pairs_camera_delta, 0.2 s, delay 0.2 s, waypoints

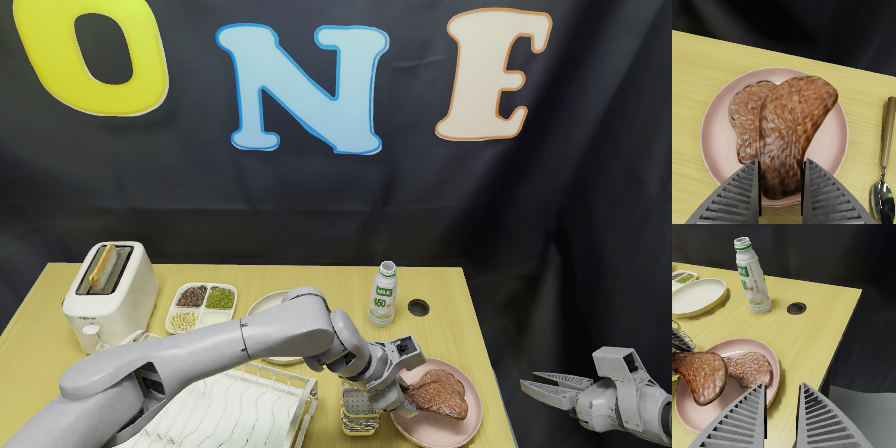R 386 309 875, -47 9 88, 86 -21 47, 30. L 149 359 916, 47 55 69, 29 65 -71, 41. Camera 963, 3 -75 -66

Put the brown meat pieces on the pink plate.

R: position x=+0 y=+1 z=+0 rotation rx=+0.1 ry=-0.1 rz=+0.0 grip=+2 | L: position x=+10 y=+16 z=-1 rotation rx=+0.0 ry=+0.5 rz=-0.2 grip=-7
